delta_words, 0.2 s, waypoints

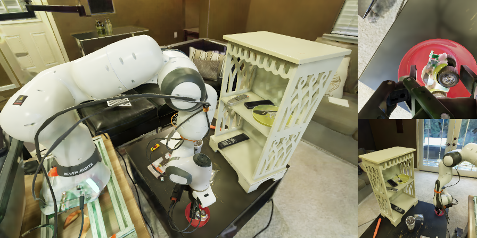R 60 847 422, -5 100 -5, 30 7 95, 60. Camera 912, -1 59 81, 100 2 0

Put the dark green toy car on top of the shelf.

R right 5 down 25 near 4 tipnear 1 ccw 2 tipright 2 open 1
